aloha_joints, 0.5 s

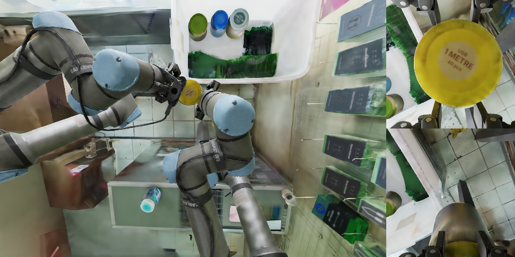R joints -28 -64 -124 -72 99 -226, 242 -44 655, -7 21 -98, -95 -31 0, 41. L joints -108 -50 -130 -79 82 53, 205 59 657, 15 -21 -97, -94 -32 -7, 40. Camera 242 -41 1257, -18 -10 -98, 70 -71 -6
[-1.881, -0.873, -2.263, -1.373, 1.439, 0.920, 0.46, -0.493, -1.110, -2.160, -1.261, 1.735, -3.940, 0.46]

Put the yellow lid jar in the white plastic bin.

[-1.829, -0.944, -2.263, -1.305, 1.423, 0.983, 0.45, -0.572, -1.197, -2.134, -1.206, 1.754, -4.020, 0.46]
